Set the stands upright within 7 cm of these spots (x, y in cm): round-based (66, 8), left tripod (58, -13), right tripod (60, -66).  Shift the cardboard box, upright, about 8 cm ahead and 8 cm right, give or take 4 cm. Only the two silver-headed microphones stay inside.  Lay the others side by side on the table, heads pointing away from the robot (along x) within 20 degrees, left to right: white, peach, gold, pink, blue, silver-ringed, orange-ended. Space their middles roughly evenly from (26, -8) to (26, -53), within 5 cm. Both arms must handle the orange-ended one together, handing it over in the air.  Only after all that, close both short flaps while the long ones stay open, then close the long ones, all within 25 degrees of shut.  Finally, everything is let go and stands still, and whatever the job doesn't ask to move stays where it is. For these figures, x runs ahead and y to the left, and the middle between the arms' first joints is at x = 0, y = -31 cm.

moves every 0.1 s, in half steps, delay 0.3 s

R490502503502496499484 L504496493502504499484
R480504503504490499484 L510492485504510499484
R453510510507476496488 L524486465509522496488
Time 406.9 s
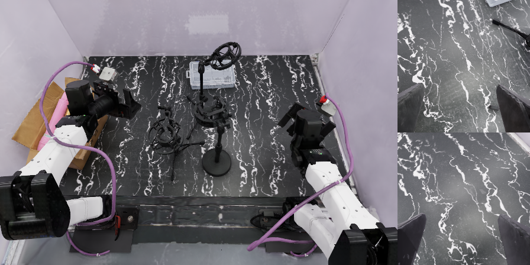C560 R586674361542540581584518448086 L435667378543542580590485459087

R426510517513464495500 L539478444516536492500
R405502525519454495500 L552476430522548490500
R399492531523452494500 L553476426526552489500
R425482530524462496500 L544478447523544492500
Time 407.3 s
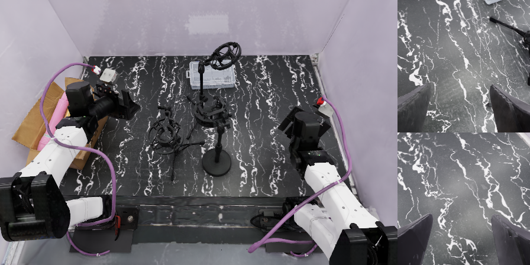C560 R581678361536542583587516454071 L437668374548541577588483455071

R423482531524462496500 L546486447525546491500
R419484530526460495500 L548490446529548492500
R426484526522464496500 L539494452527540493500
R418486526524460496500 L542500448529544492500
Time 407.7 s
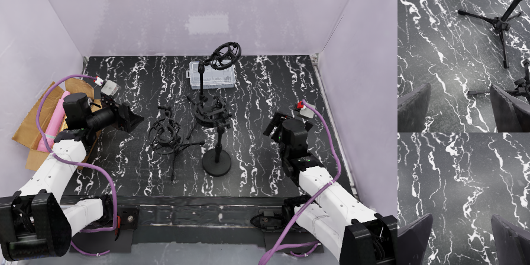C560 R569681363519537591595517474071 L443667365564534569577481439071

R416480528526460497500 L543500445533546491500
R426478526526464497500 L537502453529540492500
R417480524526460497500 L540506446531542492500
R412474525529458499500 L542504446535546491500
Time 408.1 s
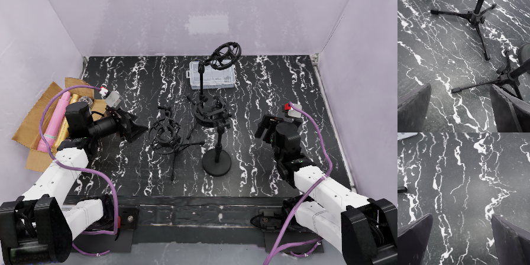C560 R559683365503533594598516492071 L448671357576527559564482425071

R422472525527462499500 L535502453533540491500
R415476522527460499500 L538504449531542492500
R411470523531456500500 L540506446532544489500
R420468519529462501500 L535506453527538493500
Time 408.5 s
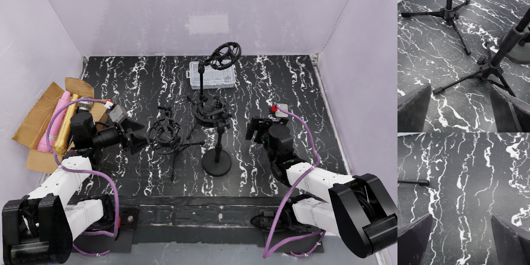C560 R548687368486530594598514510071 L453676349586519547550485415071

R412470519529458501500 L531504459523534494500
R405460523533456502500 L523492471524528496500
R415458524532462502500 L517492477522522496500
R408458526532458502500 L513496480514516496500
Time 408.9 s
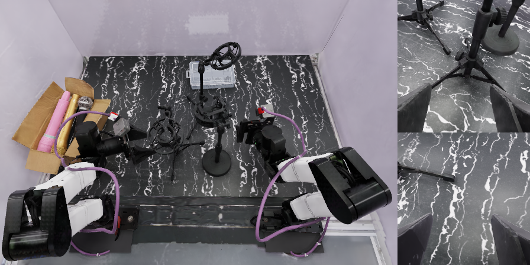C560 R539690369471527592596512527071 L458679343593512535537489408071

R410450528534458503500 L509494487512512497500
R412450527532460504500 L506492490510510497500
R419458521530462503500 L506494490506510498500
R427458515528468503500 L506496490504508499500
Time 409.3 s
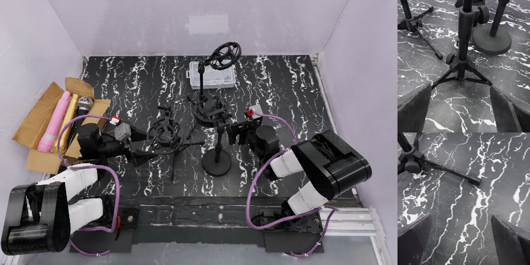C560 R528692371455522587590509544071 L459679341595509531531495405071

R436460515526470504500 L504498491502506499500
R443464513524474504500 L503498495
R452464513522478505500
R457464511520482505500
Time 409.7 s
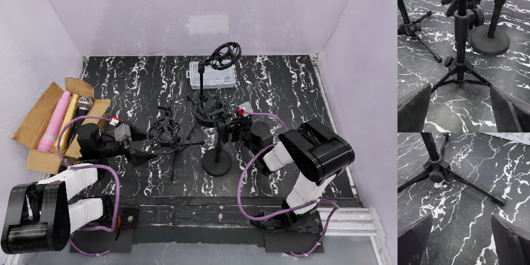C560 R520692373443518580582507557071 L459678340596508528529497404071

R459464511519484503500
R459466511519484503500
R461468510519484503500
R466470511518486504500
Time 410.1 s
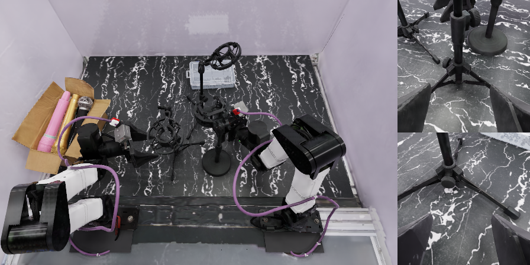C560 R515692374437516576578505563071 L460678340596508527527498404071

R471470510516488504500
R475466509516492504500
R479466508516492504500
R481468507516494504500 L499498502
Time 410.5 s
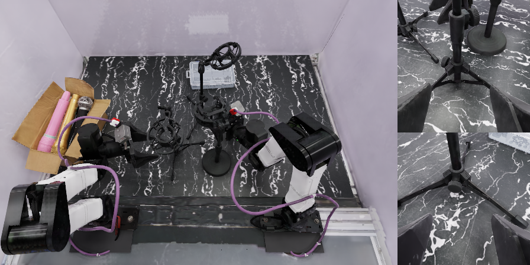C560 R513693374434515574575504566071 L460678339596508527527497404071

R482468509516494504500 L499498504
R484468508516496504500 L499498502
R486472508513496503500
R491480504509498502500
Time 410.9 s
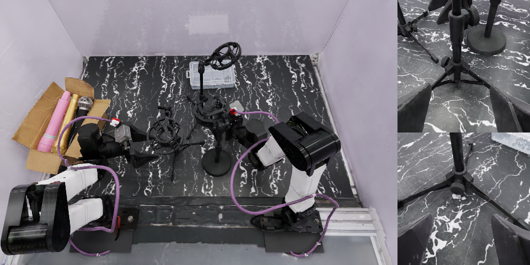C560 R512692374433514573574504567071 L460678339596508527527497404071

R494490502
hold
hold
hold
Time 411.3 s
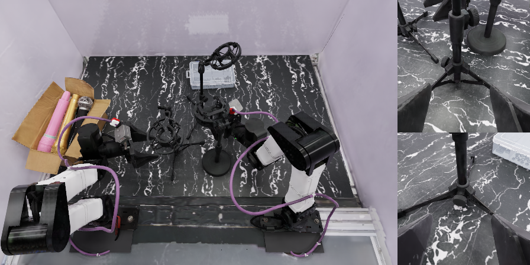C560 R510688375432509572573501569071 L460678339596508527527497404071

hold
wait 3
R494502510498500501486 L512500507502500499485
R486502518498500501486 L521500511502500499485
R467506538498500501489 L549500520502500499489
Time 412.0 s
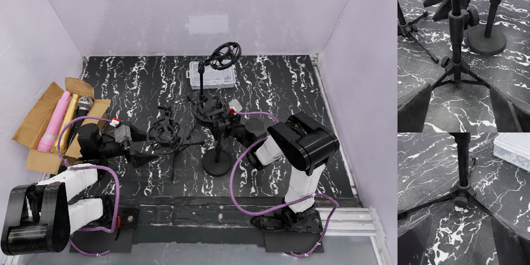C560 R510688375431509572572500569071 L460678339596508527527497404071

R452518552 L568502530
R459528542491500496500 L558500530
R462532543490502494480 L554494542504490499480
R466532542488504495480 L554486548508486498480
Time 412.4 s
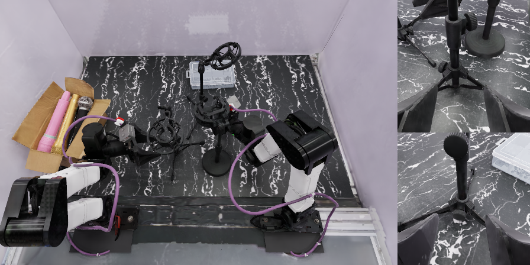C560 R505685380430504572572499570056 L466680339597509523523496403056

R464530545491504496485 L555486545507488496485
R467532540490504494500 L553490536505490497500
R485534521488504495500 L529488532505488497500
R496530509488504495500 L513484526507490496500
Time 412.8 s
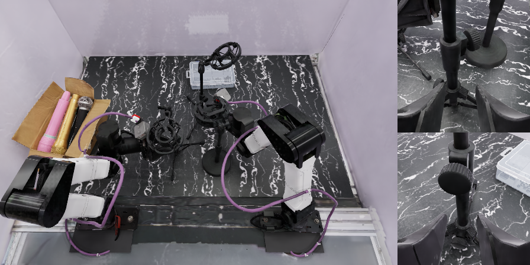C560 R498685388430504571571499570037 L476681342597510522522496403037

R505528503491504496500 L505484519507492496500
R506526500491504496500 L502490514505494497500
R504522501493502496464 L501490510503496497464
R504522501493502496464 L503490510503496497464
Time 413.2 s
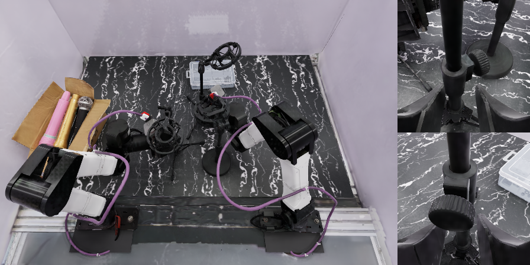C560 R495687390430506571571499570037 L479681345596510525525497403037

R504520501493502498476 L502492508503498497475
R504518501493502498488 L502492506503498497484
R504518499493502498488 L501492504503500497484
R504518499493502498488 L501494502501500498484
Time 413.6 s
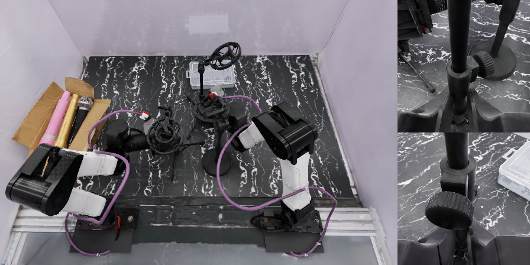C560 R495687391430506571571499570013 L479680346596510526527497404017

R504518499493502498490 L500494500
R504518499493502498490 L500494500
R504516499493502498490 L500494500
R503516497493502498490 L500494500
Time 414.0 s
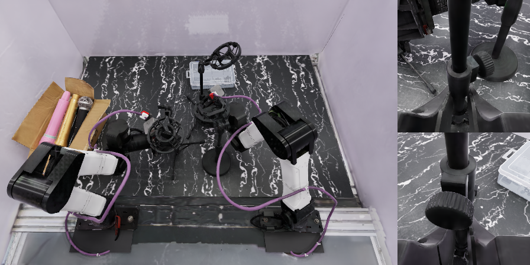C560 R495687391430506572572499570013 L479680347596509527527497404017

R503510497493500498490 L500488500
R503500497493500498490 L502480499
R503478497493500498490 L502458499
R503456497 L502438499
R505450495 L499438498
R505444495 L499456496
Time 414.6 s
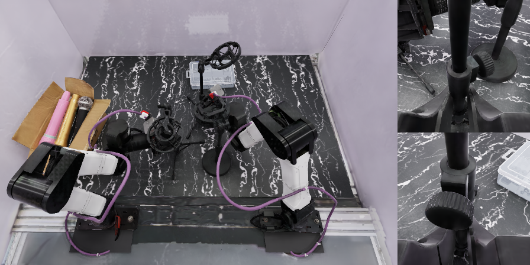C560 R495687391431507572572499570013 L479679347596509527528496404017

R501444498505500503490 L498490492493500504490
R498444501510498506490 L498508492489500505490
R497444503512498507490 L498508494491500504490
R497442503512498507490 L499502496
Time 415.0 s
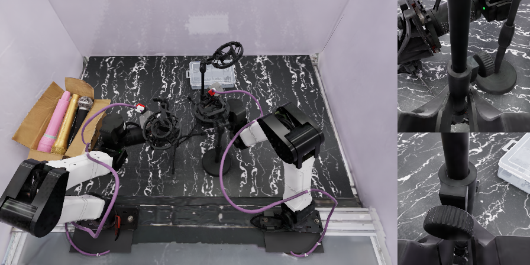C560 R496687390432515572573502569013 L480669347596506528528501404017

R497444503512498507490
R497442503512498507490 L500494500
R497444503513498509490 L500492500
R495446503515498509490 L501494502
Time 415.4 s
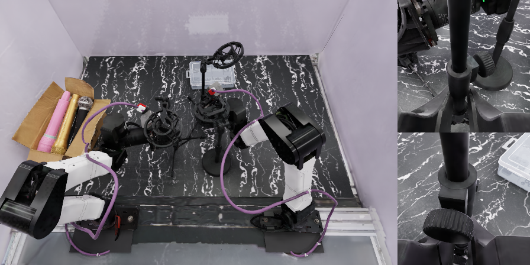C560 R496687390432516571573502569013 L479671347596509527528497404017

R495448505515498509490
R493450506517498508490
R494452508517498508490
R494460508515498509490
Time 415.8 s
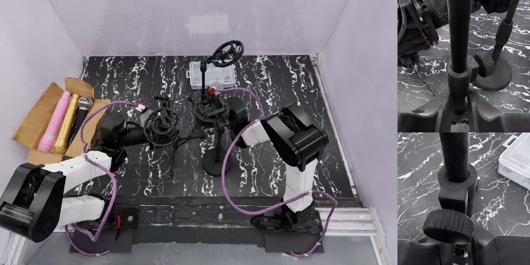C560 R496687390432517571573503569013 L479670347596509527528497404017

R496468507512500507490
R495474505512500505490
R495480503509500504490
R499488504505500503490
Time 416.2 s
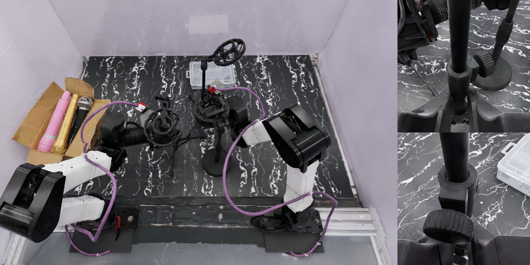C560 R496683390432514572573502569013 L479670347596509527528497404017

R499496502
hold
hold
R501504502
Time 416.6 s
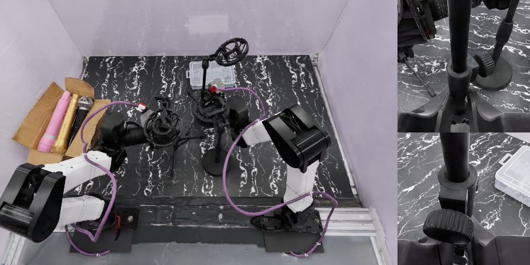C560 R496680391431509572573501569013 L479670347596509527528497404017

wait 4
R500504500
R500506500
R499506498
R499506498
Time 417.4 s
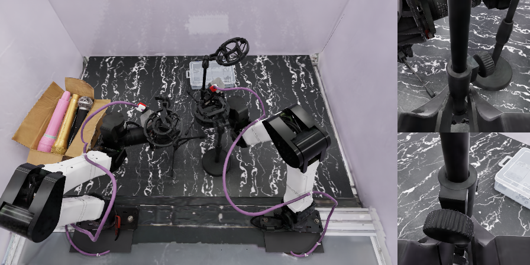C560 R496680391431509572573501569013 L479670347596509527528497404017

R499506498
R502506499
R515502502499504498490 L496498516502496499490
R528496505499508498490 L491498529502490499490
R554488509499514498490 L482498558502480499490
R575480511500520500490 L473494579502472499490
R592478513500524500490 L466492592502466499490
R599484515498528499490 L464490598501464498490
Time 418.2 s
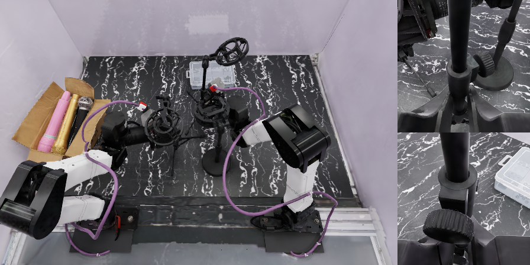C560 R496680391432510572573501569013 L479671349595509529529497404017

R598496518495528497490 L463490597503464497490
R597506514493526498490 L456494609502458499490
R571520504491518496490 L455492595504460501490
R567528505489516497490 L455484597508458500490
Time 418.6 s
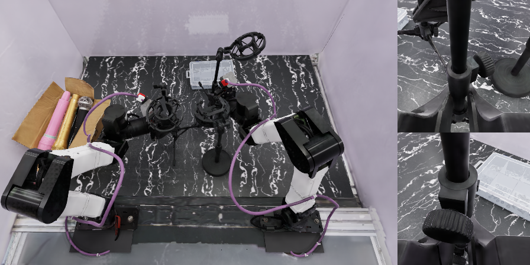C560 R509672396442505581581500558013 L478671359592510537538495408017

R568526513491518496490 L463484586508464498490
R582520522491522498490 L463488595506462498490
R571516517493518498490 L466488575504470499490
R570514523496520499490 L463484578503468497490
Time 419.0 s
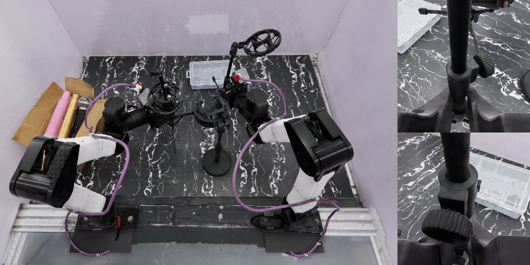C560 R519672399449507586586500551013 L473671373583511554555497416017

R567512528496520499490 L461482581503468497490
R576512538498522501490 L459486596503462497490
R565512535498520501490 L464488576503468497490
R567514542498520501490 L462488574503468497490
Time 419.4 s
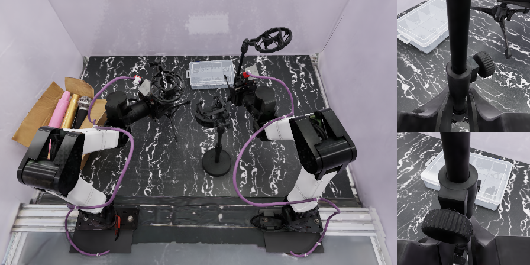C560 R529673402456509590590500544013 L469671384575511565565498424017

R564526547496520499490 L459484579503466497490
R572534555494522500490 L455480597503462497490
R563538543492518500490 L460482577503468495490
R565540541492520500490 L457488573501468496490
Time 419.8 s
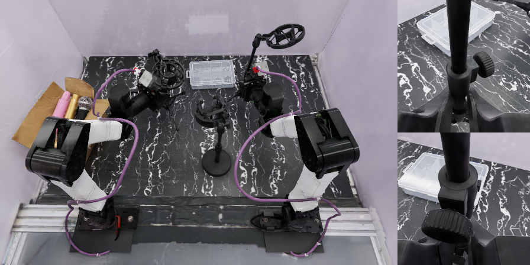C560 R538671408465506593593500536013 L466672395566512574575499434017

R565538543492520500490 L455496574499466496490
R574538553494522500490 L454494591499462496490
R565538541492520500490 L459492571499468496490
R571542541492522500490 L456494569499468496490
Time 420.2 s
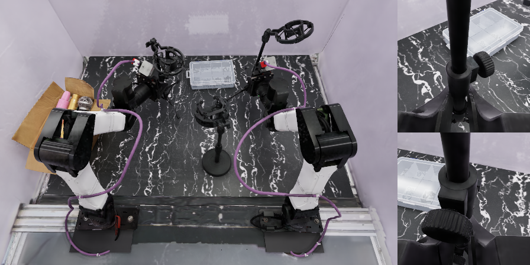C560 R547672415472507596596500528013 L463671407556510582583500444017

R571542541492522500490 L456494569499466498490
R576540554492524502490 L454492584499464498490
R589544557492526502490 L452498579499464498490
R593546556492528502490 L457504565499468496490
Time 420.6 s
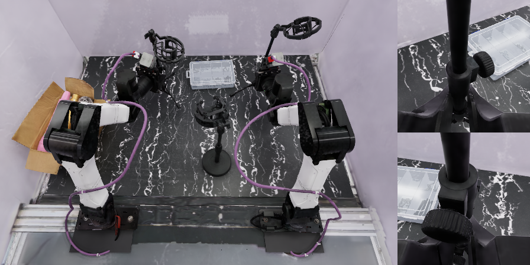C560 R556673422481506598598500519013 L459671418544510589590500456017

R590546553492528502490 L460508554499472496490
R588550553490528503490 L466516544499476496490
R587554554490528503490 L470520535501480496490
R568552540490522503490 L476514521501486496490
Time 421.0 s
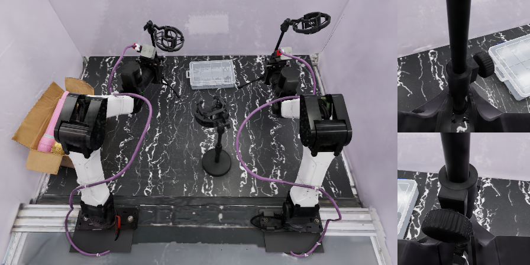C560 R568674431492506600600499508013 L455673430531511595595501469017

R561562529490520503490 L481512513503490495490
R553570521490516503490 L486504510507492496490
R539576516493514504490 L488500509509494496490
R530582513493510504490 L487506507509494496490
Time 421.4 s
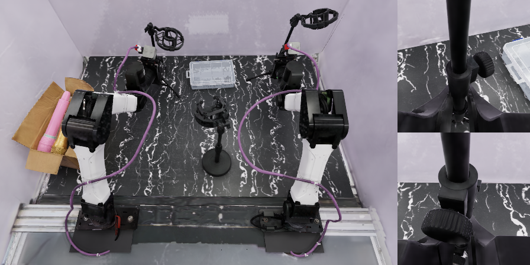C560 R578676438502506600600499498013 L453680433525515596597501474017

R522574505495508503490 L487506505505496497540
R515556502501506502490 L486506502504496499540
R513534503505506503490 L485506500502496499540
R513532503505506503490 L487512497498496501507
